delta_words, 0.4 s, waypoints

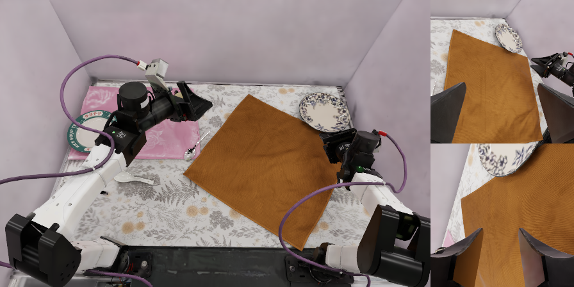R 401 755 481, 13 50 86, 45 74 -50, 45. L -39 552 471, 69 14 71, 63 -58 -51, 93. Camera 878, 2 85 52, 100 -2 0

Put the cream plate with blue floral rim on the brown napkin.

R right 41 down 36 away 47 tipaway 5 cw 16 tipleft 23 close 17 L right 0
